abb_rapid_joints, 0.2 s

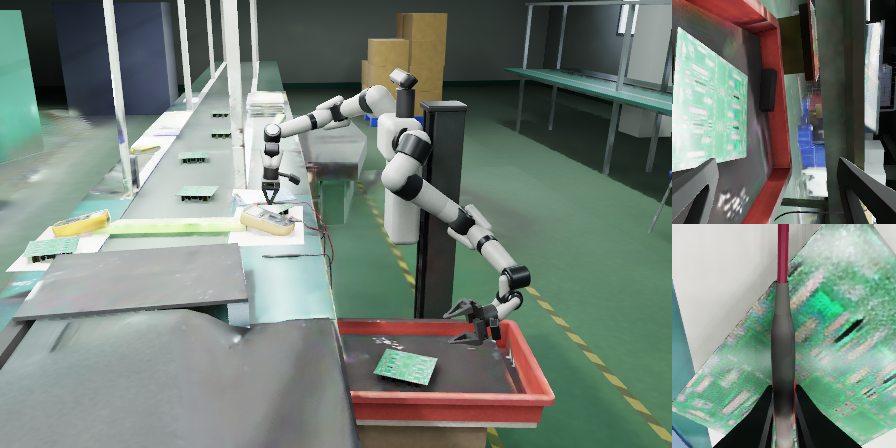R joints -51 59 -51 -92 -57 -64 -49, 435 -257 46, 8 0 -100, -3 100 0, 12. L joints 56 7 87 -86 50 69 -85, -64 482 -96, 96 18 -21, 23 -12 97, 72. Camera 367 1867 725, -8 -94 -34, -100 8 0
T_ROB_R: MoveAbsJ [-51.3,58.9,-50.5,-92.4,-56.9,-64.2,-49.1], vmax, fine, tool0;
T_ROB_R: g_MoveTo 12.1;
T_ROB_L: MoveAbsJ [56.4,7.3,87.0,-85.7,50.3,69.3,-84.6], vmax, fine, tool0;
T_ROB_L: g_MoveTo 72.4;

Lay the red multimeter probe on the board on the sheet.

T_ROB_R: MoveAbsJ [-51.5,58.6,-50.5,-92.3,-56.5,-63.9,-49.3], vmax, fine, tool0;
T_ROB_R: g_MoveTo 3.9;
T_ROB_L: g_MoveTo 73.8;
